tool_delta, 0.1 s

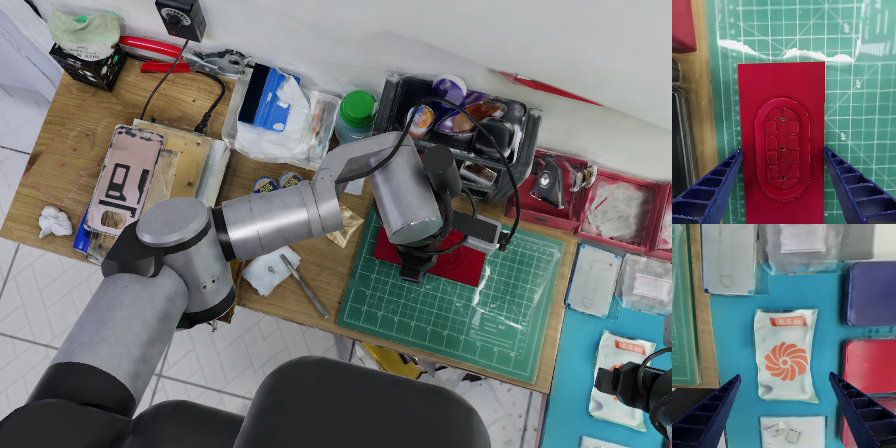R 424 1015 7, 5 97 24, 97 0 -24, 91. L 146 1063 212, 30 95 -8, -28 0 -96, 81. Camera 1082, 0 97 23, 100 0 0

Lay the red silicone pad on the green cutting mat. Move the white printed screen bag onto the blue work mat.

R500500500500500500501 L499500503500500500489
